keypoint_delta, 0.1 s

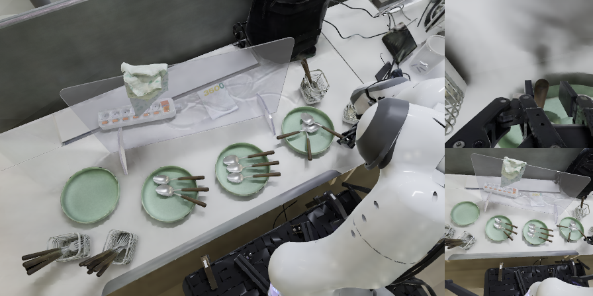R 464 987 449, -26 95 18, -63 -2 -78, 36. Camera 1039, 0 92 38, 100 0 0

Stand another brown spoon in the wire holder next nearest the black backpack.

R500505502500500498507502504
